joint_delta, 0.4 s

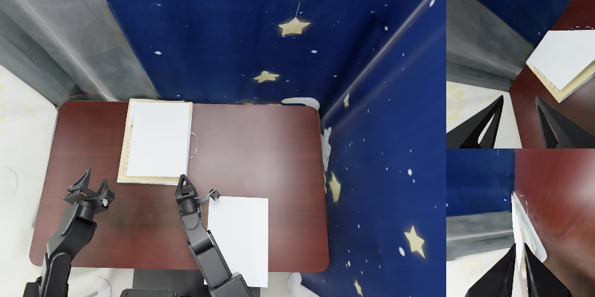R joints 6 -3 30 -97 -87 -18 -13, 394 20 41, 93 27 -26, -24 -9 -97, 14. L joints -9 -28 2 133 -11 -28 -48, 362 254 200, 93 -3 -38, -32 -56 -76, 55. Camera 211 -120 1078, 27 1 -96, 3 -100 0

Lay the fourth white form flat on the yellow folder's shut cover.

R472482499462463335488501 L500500500500500500500501
